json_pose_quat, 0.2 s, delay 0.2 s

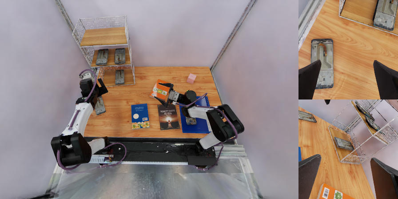R 320 -32 242, 22 96 17, 72 -28 64, 84. L 358 381 189, 81 26 -53, 38 -91 13, 84. Camera -114 11 864, 51 2 -86, 2 -100 -1
{"right": {"position": [0.320, -0.032, 0.242], "rotation": [0.242, -0.335, -0.550, -0.726], "gripper": 0.084}, "left": {"position": [0.358, 0.381, 0.189], "rotation": [0.038, -0.850, -0.204, -0.484], "gripper": 0.084}}

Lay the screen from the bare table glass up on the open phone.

{"left": {"position": [0.324, 0.408, 0.150], "rotation": [0.027, -0.872, -0.232, -0.430]}}
